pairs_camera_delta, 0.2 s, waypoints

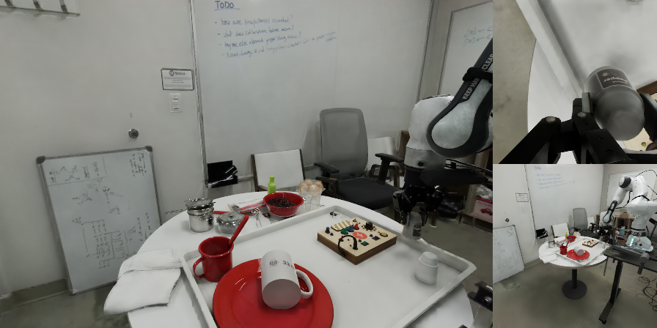R 474 165 677, 2 97 24, -100 2 -3, 40. Camera 445, -3 -97 -26

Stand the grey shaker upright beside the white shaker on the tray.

position x=+1 y=+22 z=-35 rotation rx=+0.6 ry=+1.1 rz=-0.2 grip=-40
